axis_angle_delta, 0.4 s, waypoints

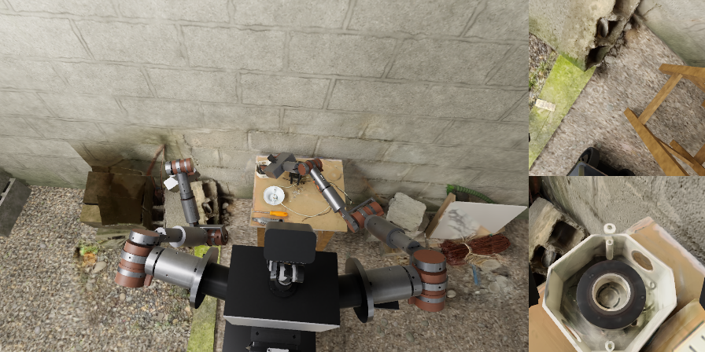R 631 72 104, 49 56 -67, 78 -62 5, 69. L 463 443 140, 29 -1 -96, 62 -76 19, 72. Camera -196 47 1411, 50 3 -87, 7 -100 1

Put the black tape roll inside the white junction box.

right position: -2.0 -3.2 2.5; rotation: -0.56 0.54 -0.62 0.9; gripper: 7.2
left position: 0.0 -0.2 -0.1
